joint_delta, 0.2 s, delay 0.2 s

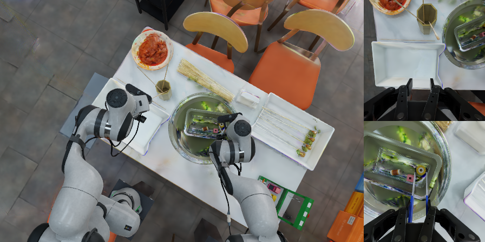R joints 10 30 18 -107 -12 134 -8, 567 1 86, -1 -1 -100, 67 -74 0, 40. L joints 6 -21 14 -140 6 119 15, 400 431 279, -1 0 -100, 0 -100 0, 45. Camera 352 144 1475, 12 8 -99, 52 -85 0

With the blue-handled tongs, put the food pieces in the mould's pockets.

R497446506499522452487498
